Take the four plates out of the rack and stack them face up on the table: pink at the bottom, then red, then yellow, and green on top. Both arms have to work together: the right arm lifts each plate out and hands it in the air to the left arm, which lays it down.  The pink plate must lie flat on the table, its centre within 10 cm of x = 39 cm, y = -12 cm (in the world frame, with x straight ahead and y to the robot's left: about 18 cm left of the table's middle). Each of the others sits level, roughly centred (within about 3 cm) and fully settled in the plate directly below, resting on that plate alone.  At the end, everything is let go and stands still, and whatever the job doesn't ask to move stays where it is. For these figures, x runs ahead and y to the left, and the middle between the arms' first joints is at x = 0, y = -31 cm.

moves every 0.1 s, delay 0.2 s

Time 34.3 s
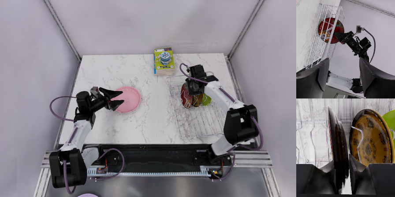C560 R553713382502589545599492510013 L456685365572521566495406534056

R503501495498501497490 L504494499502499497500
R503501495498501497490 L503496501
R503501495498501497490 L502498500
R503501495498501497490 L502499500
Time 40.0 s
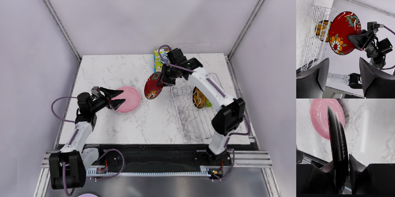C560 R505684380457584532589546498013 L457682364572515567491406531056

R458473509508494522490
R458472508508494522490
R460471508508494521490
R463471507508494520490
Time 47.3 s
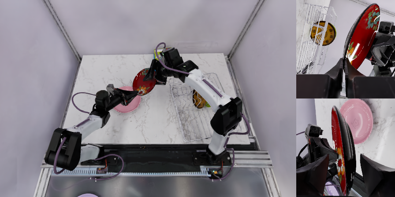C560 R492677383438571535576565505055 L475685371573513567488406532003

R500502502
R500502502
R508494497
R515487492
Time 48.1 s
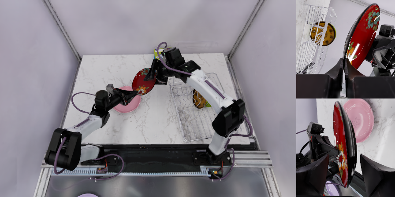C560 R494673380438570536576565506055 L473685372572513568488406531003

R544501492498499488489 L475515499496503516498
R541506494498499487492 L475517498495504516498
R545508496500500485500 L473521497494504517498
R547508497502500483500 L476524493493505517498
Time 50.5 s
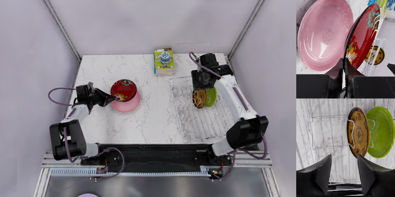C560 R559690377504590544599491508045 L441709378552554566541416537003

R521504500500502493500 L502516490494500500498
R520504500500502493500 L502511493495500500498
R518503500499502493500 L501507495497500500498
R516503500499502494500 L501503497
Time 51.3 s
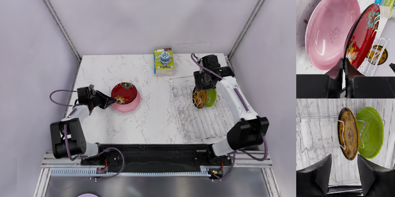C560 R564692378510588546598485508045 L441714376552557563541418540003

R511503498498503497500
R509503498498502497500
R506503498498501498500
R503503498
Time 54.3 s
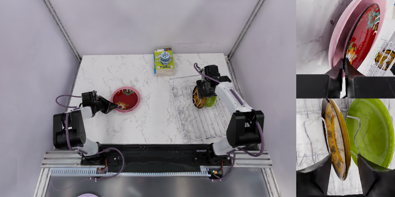C560 R573713378514591539598482506045 L441727374549564559543423547003

R499498509504499502500 L501498501502502501507
R499498507504499501500 L500496498
R499498506503499501500 L498493495
R499498506503499501500 L496490492
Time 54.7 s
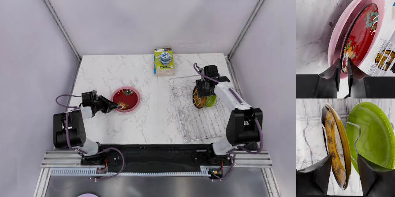C560 R573714380514590542598482506045 L441727374549563560543422546012

R499498505502499501460 L495483487500502499500
R499499503502500501460 L493479482499501497500
R499499502501500501469 L501470480499502492523
R501501501500500500492 L510462481500503488523
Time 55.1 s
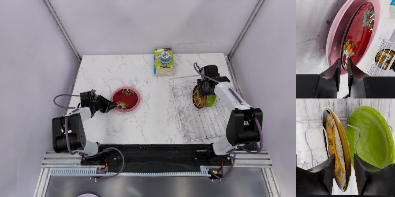C560 R572714381513589544598483507020 L439724373548562562544422544012

R502501501500500499492 L514470485499504489516
R501501501500500499492 L519468489499504486523
L522465493498503483522
L524460496499502482515
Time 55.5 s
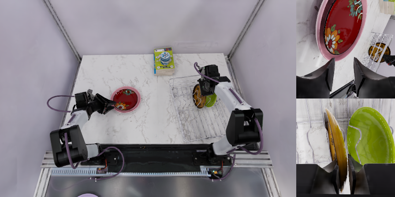C560 R572713381512589544598484507010 L440714368553557563540418541037

R502498501 L527453498501502480500
R502495501 L530449499501502479500
R502493501 L529450500501502480500
R503489501 L528448501502502480500
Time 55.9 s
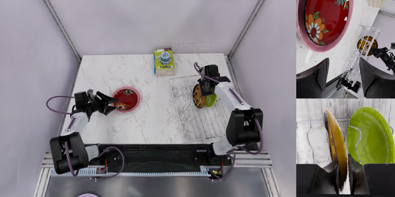C560 R572713381512589544598484507010 L445706366560550563528413541056

R504485501 L525449503503502481500
R504483501 L523452503503502482500
R503482501 L518459504503502485500
R502479501 L516464504503501487500
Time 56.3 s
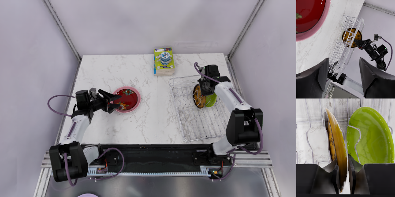C560 R573713381512589544598483507010 L451695365568539563514410541056

R501478502 L513468503503501489500
R501478502 L513471502503502491500
R501479501 L511475501503502492500
R501481500 L510479501502502493500
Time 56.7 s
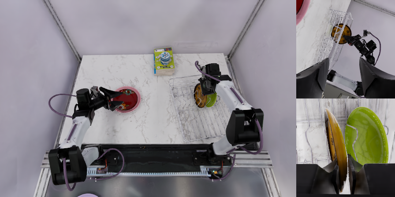C560 R573711382512589543598483507010 L455687365571530563504408539056

R501482500 L509481501502502494500
R502480501 L507484501502502495500
R502478501 L506487501502502497500
R501478502 L504490501502502498500
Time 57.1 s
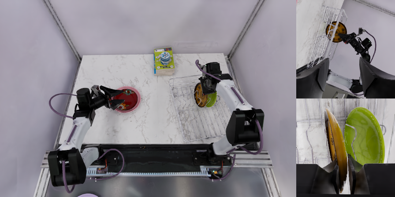C560 R574710381512590543598483508010 L457684365573526564499408539056

R500480501 L504491500502502498500
R500483501 L504491500502502498500
R500485500 L504491500502502498500
R500485500 L504492500
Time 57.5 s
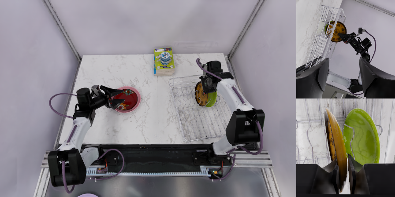C560 R574707382513589543598483507009 L457683365573525564498408539056

R500485501 L502494501
R500485501 L501495501
R500487502 L500496502
R500492500 L500497502
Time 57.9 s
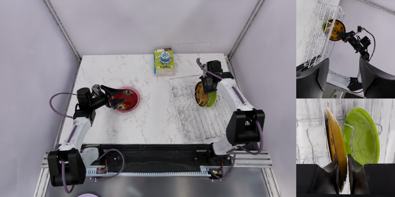C560 R574707382513590543598483507009 L458682365574523563497407538056

R500496498 L500497502
R500497498 L500498502
R500497499
R500496500
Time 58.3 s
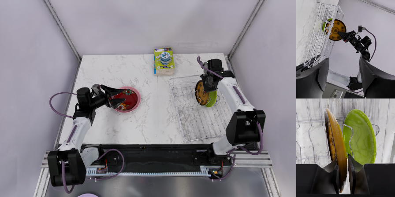C560 R574705382513589543598483507009 L458681365574523563497407537056

R500496501
R500496501
R500497501
R500498501
hold
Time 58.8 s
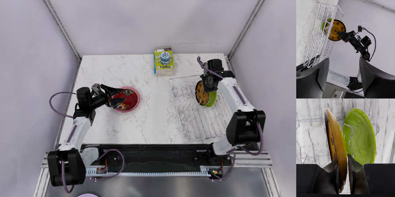C560 R574704382513589543598483507009 L458680365575522563497407537056

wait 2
R500493501
R501486501
R503474502
R505467500
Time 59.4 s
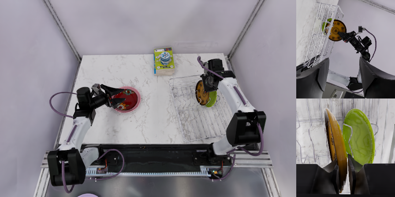C560 R574703382513589544598483507009 L458681365575523563497407537056

R507463497
R507464494496499500492
R505472492493499501492
R503481492491498501492
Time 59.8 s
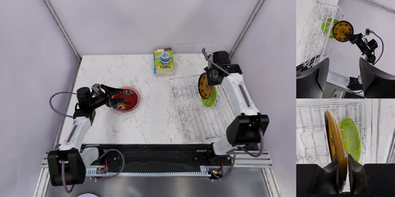C560 R576689385514586550598482504009 L458681365575523563497407537056

R501499492490498501492
R499512492490498501492
R486513493490498504492
R473507496491497507492
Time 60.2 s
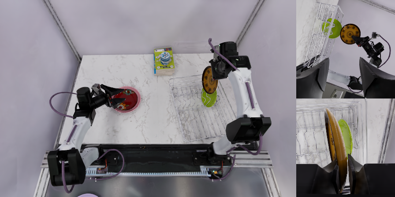C560 R578677384514585550598482503009 L458681365575523563497407537056

R460500499492497511492
R450497500493498514492
R450498498492499514492
R450500496491500515492
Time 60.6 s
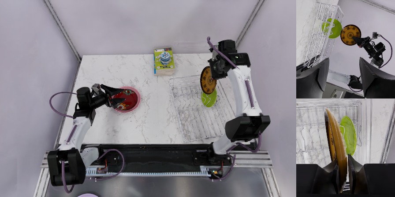C560 R574675384510587548599486505009 L458681365575523563497407537056

R449500495491500515492
R450501495491500515492
R446503496491499515492
R445505496491500516492
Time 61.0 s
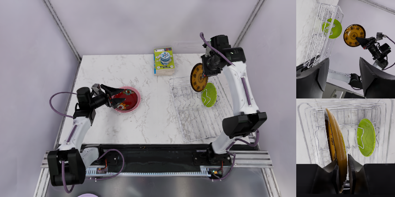C560 R561670384499588547600498506009 L458681366574523563497407537056

R446508497491500515492
R445512497491500516492
R444514498491500516492
R443515499492500516492
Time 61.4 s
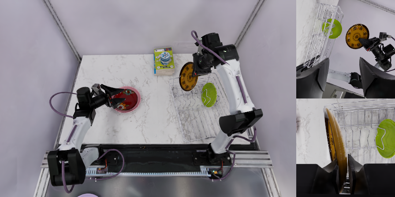C560 R548668383487589545599511507009 L458681366574523563497407537056

R441517502493499516492
R440519504493499516492
R440523504493499516492
R439525504492499516492
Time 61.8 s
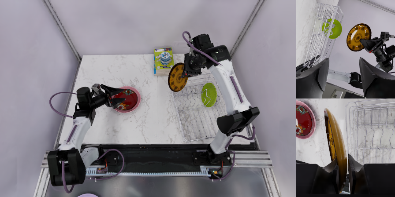C560 R534667382475587542597524506009 L458681366574523563497407537056

R438524504493499517492
R437522504493499517492
R438521504494499517492
R441521504494499515492
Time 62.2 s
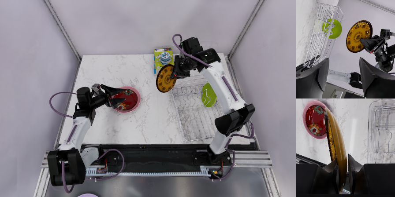C560 R520670382464584540593537506009 L458681366574523563497407537056

R447521503494499514492
R453520503494499512492
R464518502495499509492
R468518501495498507492
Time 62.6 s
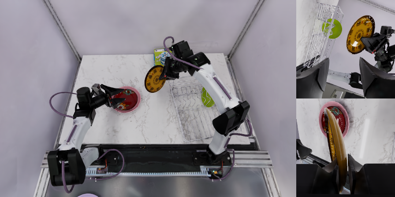C560 R507672383454580539587548505009 L458681366574523563497407537056

R471518500495498506492
R472520499495498506492
R473521498494497505492
R475522498494497505492
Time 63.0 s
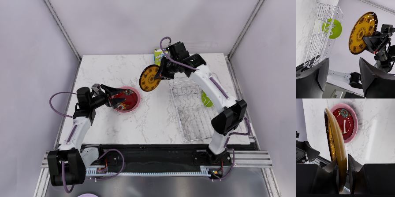C560 R501672384449577539584554504009 L458681366574523563497407537056

R476520498495497504492
R476519498495497504492
R476519497495497504492
R479520497495497503492
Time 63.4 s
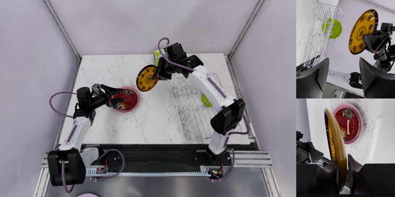C560 R498672384446575539582557503009 L458681366574523563497407537056

R483520497495497502492
R485520496495497501492
R486520496495497501492
R486521496495497501492
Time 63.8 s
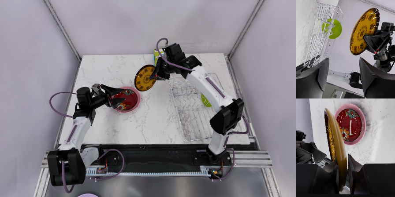C560 R496672384445574539581559503009 L458681366574523563497407537056

R486521496495497501492
R488519496496497500492
R492512498497498501492
R497502500
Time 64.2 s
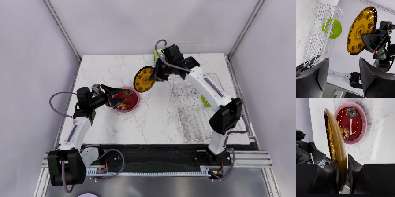C560 R494676383444575536581559503009 L458681366574523563497407537056

R500496501
R501496501
R502497500
R502497500
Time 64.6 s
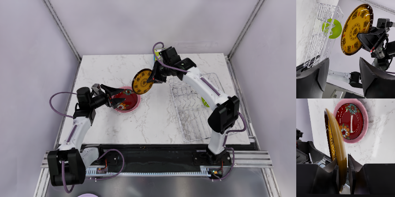C560 R492678383443575533580560503009 L458681366574523563497407537056

R503498500
R503498500
R502498500
R502498499
R502498499
R502498499
R502498499
R502498499
R501498499
R501498499
R501498499
R502498499
R501498499 L508502502
R501499499 L516504504
L525506508500500499500
L525507511
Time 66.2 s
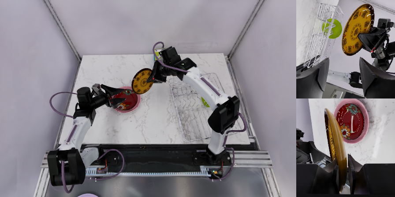C560 R492678383443575534580560503009 L459681366575523562497407537056

L520508512502497498500
L515507513502496498500
L511506512502495499500
L509508509501496499500
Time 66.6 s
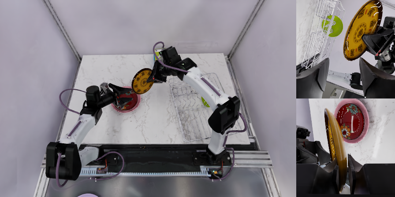C560 R492677383443575534580560503009 L468682368577523560498408538056

L507508507501497500500
L505507506501497500500
L505507506
L505506506
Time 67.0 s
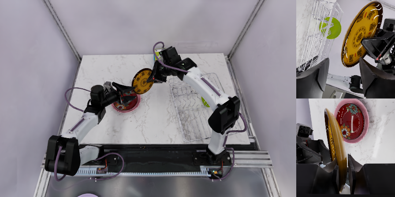C560 R492677383443575534580560503009 L472683370576521561496407537056

L505506506
L503504505
L501502504
L500499503
